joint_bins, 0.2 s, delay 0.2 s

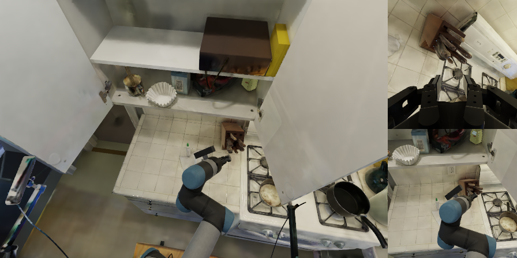R joints -204 -103 113 -148 -99 -51, 534 -132 354, 61 -44 -67, 17 -75 64, 36. Camera 155 -43 1186, 53 8 -84, 15 -99 0

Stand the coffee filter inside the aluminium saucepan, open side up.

135 119 126 137 125 118 108
